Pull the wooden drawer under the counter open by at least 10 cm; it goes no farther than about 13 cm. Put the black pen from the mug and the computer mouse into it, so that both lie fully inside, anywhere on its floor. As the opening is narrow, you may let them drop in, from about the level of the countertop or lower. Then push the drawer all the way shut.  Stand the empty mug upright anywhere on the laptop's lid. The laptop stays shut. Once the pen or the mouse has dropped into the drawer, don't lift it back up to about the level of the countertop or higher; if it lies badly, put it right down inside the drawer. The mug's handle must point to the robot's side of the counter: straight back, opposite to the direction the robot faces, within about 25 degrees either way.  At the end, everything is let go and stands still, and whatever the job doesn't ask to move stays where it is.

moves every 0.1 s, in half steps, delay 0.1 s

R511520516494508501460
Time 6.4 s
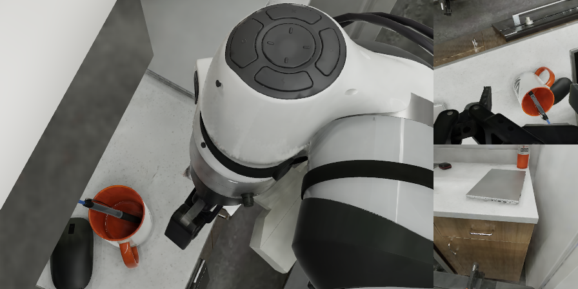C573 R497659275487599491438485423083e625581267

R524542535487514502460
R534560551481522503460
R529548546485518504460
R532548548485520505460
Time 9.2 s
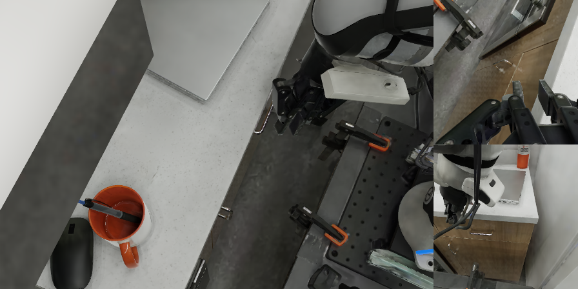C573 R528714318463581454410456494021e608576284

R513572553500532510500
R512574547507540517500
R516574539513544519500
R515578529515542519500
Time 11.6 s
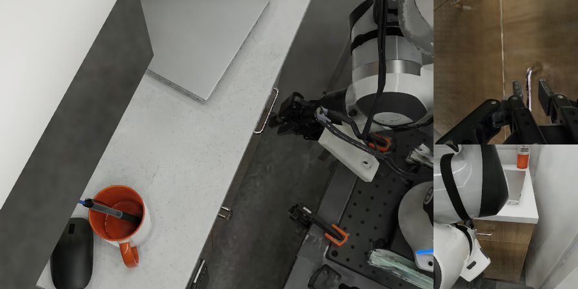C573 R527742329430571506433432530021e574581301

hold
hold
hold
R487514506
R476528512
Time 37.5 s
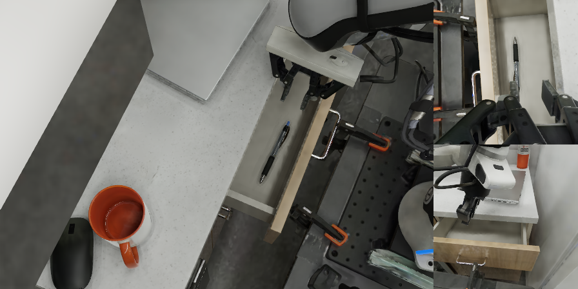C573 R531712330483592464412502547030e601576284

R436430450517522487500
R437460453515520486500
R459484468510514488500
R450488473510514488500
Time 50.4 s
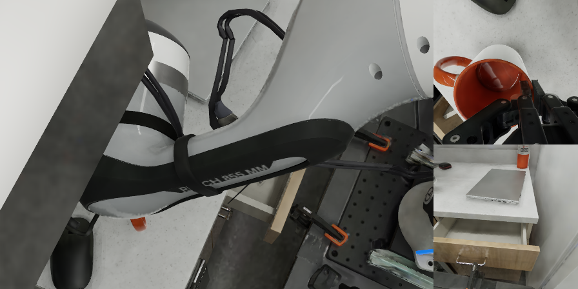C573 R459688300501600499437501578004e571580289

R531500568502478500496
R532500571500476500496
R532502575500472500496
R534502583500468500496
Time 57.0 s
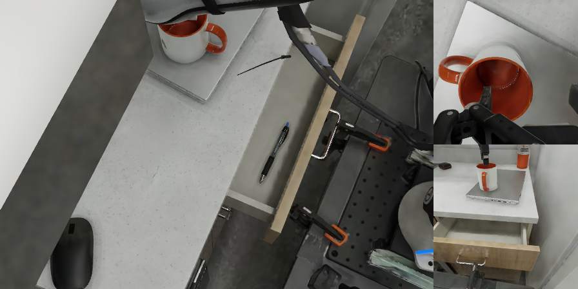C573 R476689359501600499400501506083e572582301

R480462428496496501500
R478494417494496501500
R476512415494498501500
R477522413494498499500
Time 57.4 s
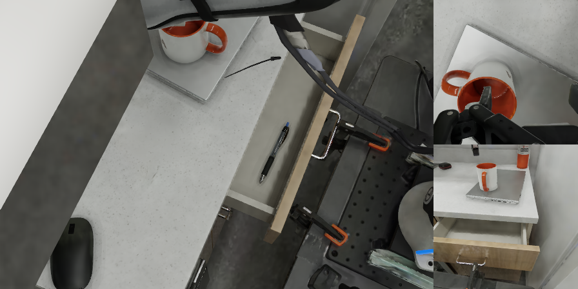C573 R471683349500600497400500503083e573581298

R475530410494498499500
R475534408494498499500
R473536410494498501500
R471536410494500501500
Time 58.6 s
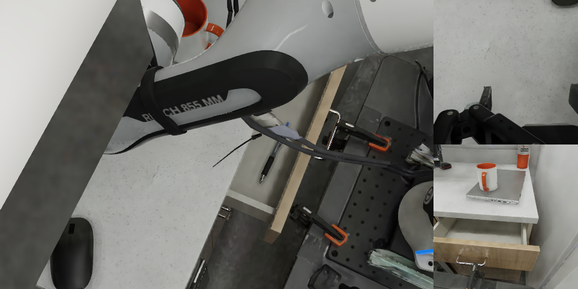C573 R458694308503599485400503497083e565584295

R456532415493500505500
R454532413493500505500
R452532413493500505500
R452532413493500505500
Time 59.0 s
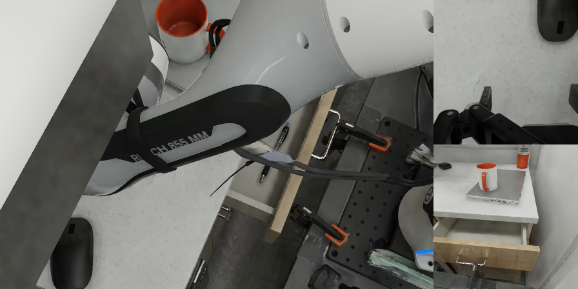C573 R454698296503598482400502495083e562585294

R452530413493500503500
R453528419493500503500
R460522440495502503500
R464520449495502505500
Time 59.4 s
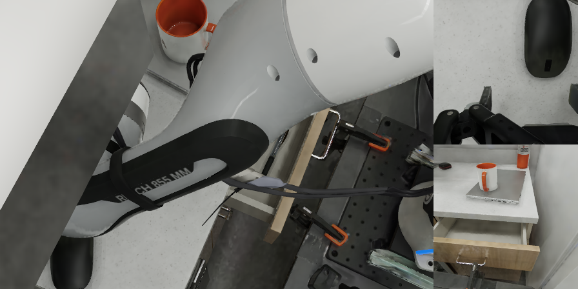C573 R449702282504598479400503493083e556588293

R467518458495502505500
R470514460495502505500
R472512463497502504500
R476510465
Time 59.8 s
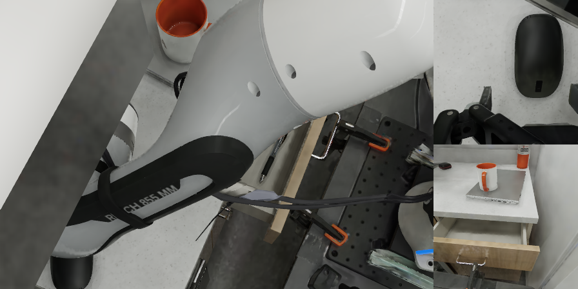C573 R446705276504597477400502492083e552590293

R477510472497502504500
R480510476
R481508479
R481508479497504504500
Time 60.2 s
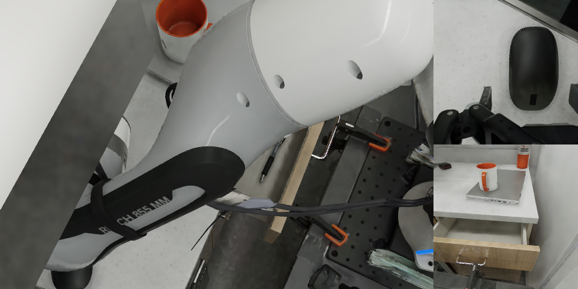C573 R444706272504597475400502492083e550592293

R481508479497504506500
R483506483499504506500
R486504487
R487502492
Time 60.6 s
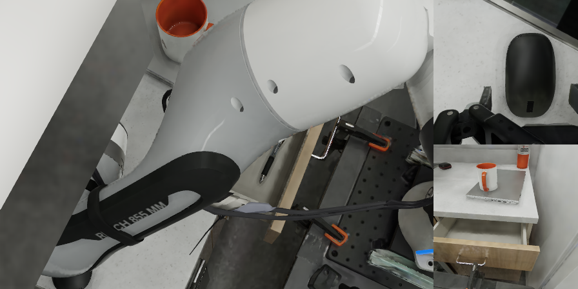C573 R443707269504597475400502492083e549593293

R489502494
R489502496
R489502496
R492502497
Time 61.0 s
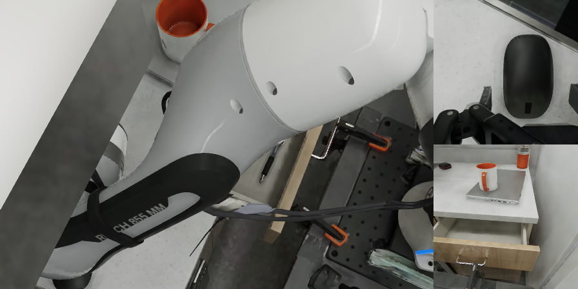C573 R442707269503597475400501492083e549593292

R496502497
hold
hold
hold
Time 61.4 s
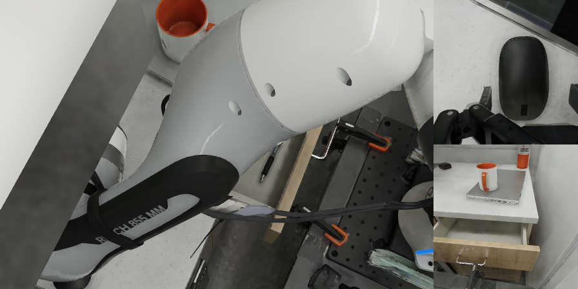C573 R441707268502597474400500493083e549593293

R504500503
R504500503
R504500501
R504500501
R504500503
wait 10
R503514496
R503528492
R504538490
R501532492
R497532491
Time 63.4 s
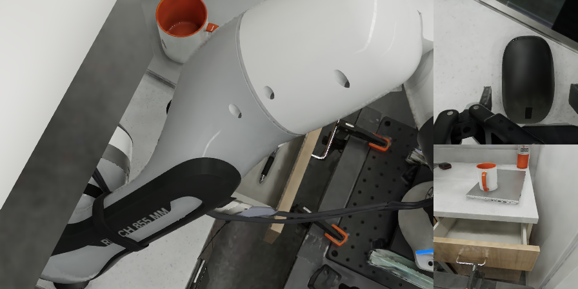C573 R442710268501597475400500494083e549593293

R493532491
R492532490
R492532490
R492532490
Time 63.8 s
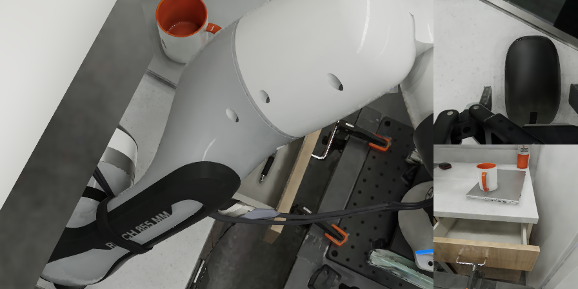C573 R443712268501597475400500494083e548594293

R492532490
R491530492
R491524492
R489518494
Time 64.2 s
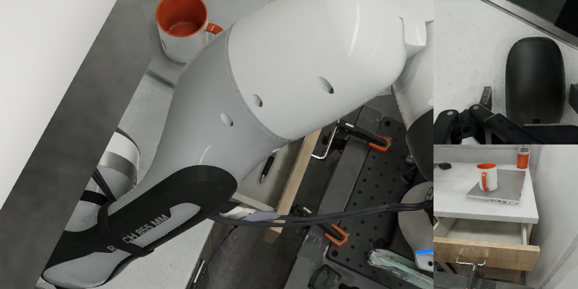C573 R443715267501597474400500494083e547595293

R489514496
R490512496
R490512498
R490512496
R490510498
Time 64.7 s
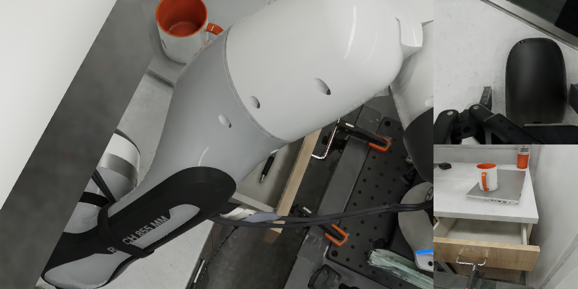C573 R443716266501597474400500493083e546595293

R490508498
R490504500
R492500501
R494498501
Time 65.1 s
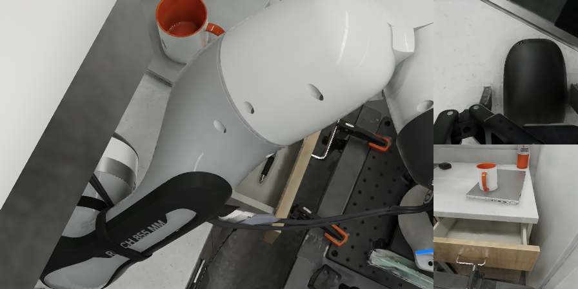C573 R442718266502597475400500493083e545596293

hold
hold
hold
R504498499
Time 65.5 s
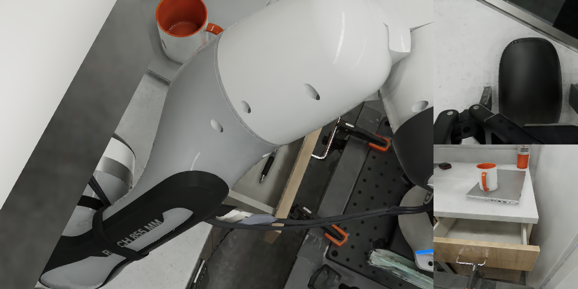C573 R442718266501597475400499493083e545596293

R504500501
R504500501
R504500501
R504500501
R504498501
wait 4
R500498500500500500460
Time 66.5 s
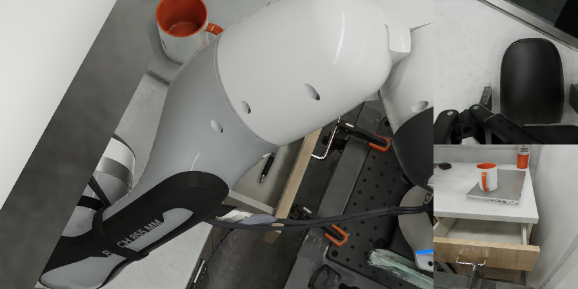C573 R442718266502597475400500493083e545596293

R500498500500500500460
R502498500500500500460
R502500500500500500460
R502500500500500500460
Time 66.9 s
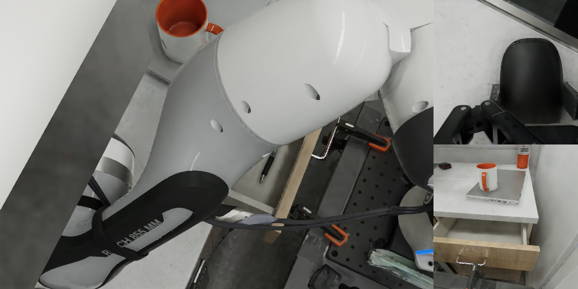C573 R442718266502597475400500493066e545596293

R502500500500500500460
R502500500500500500460
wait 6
R502458500
R502414500
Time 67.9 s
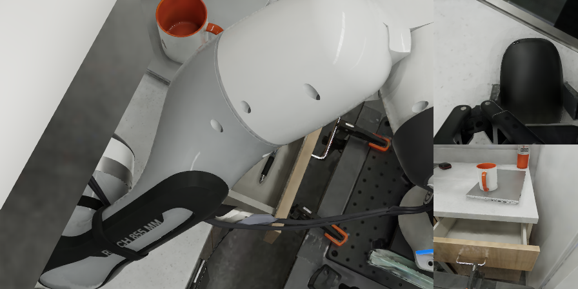C573 R442717266502597475400500493066e545596292

R500416500
R498432500
R501462496
R501488494
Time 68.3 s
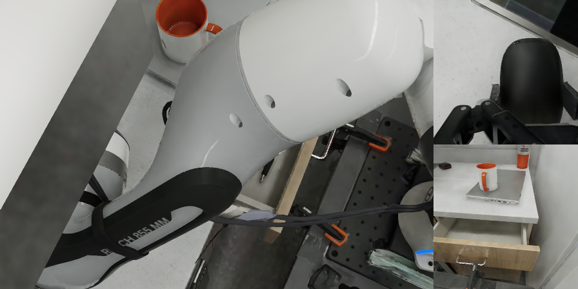C573 R442708267502597476400500492066e549593291

R499498494
R499500496
hold
hold
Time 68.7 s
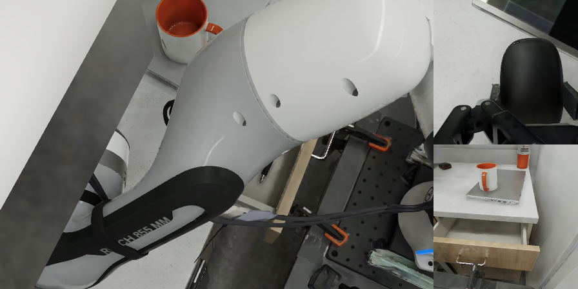C573 R442707266502597475400500493066e549592291

hold
hold
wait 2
R526502515498500502490
R552502529500504502490
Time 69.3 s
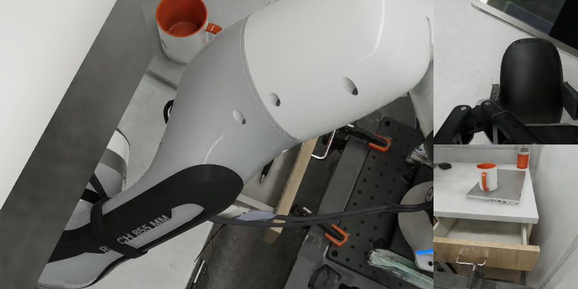C573 R442707267502597475400500494066e550592291

R574500543499506504490
R566494540503506507490
R574488541505506507490
R580486542505508509490
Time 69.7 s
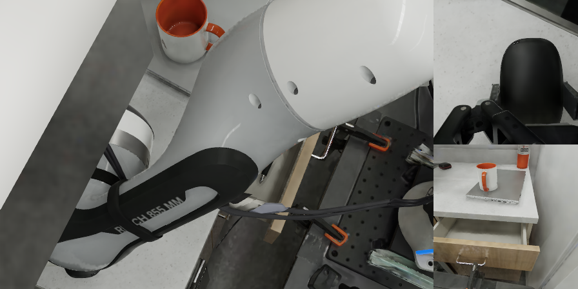C573 R449709271502596473400501496066e553590292

R589486546505508509490
R574488541505508509490
R577488546507508509490
R579490548507508509490
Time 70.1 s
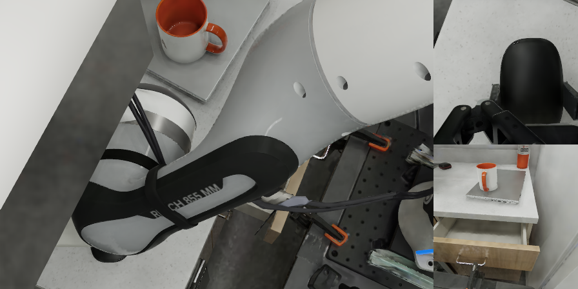C573 R459708276500596472400500500066e562585291

R586490554507508509490
R571490547507506507490
R573488549507508507490
R574488551507508509490
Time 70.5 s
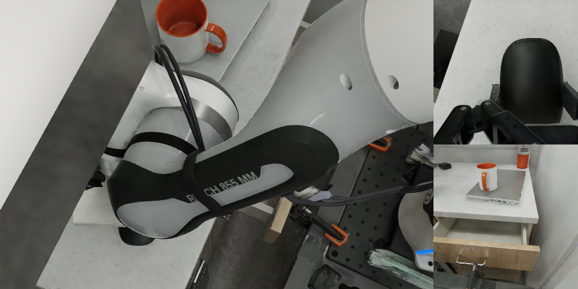C573 R470708283498596473400499504066e571580288

R581490557505508509490
R566490550507506509490
R568490552507508509490
R570488555507508509490
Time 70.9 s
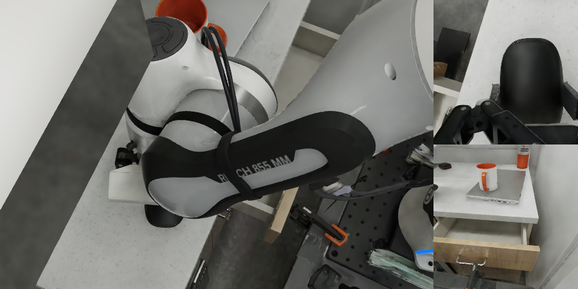C573 R480708290495596473400497508066e579578285

R577490560507510509490
R564490552507508507490
R564488554507508507490
R565488556507508509490
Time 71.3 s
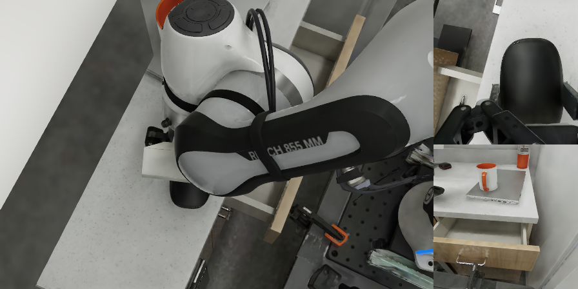C573 R490708297493596474401496512066e586576282

R572490563507510509490
R560490553507508509490
R561490557507508509490
R563490560507508509490
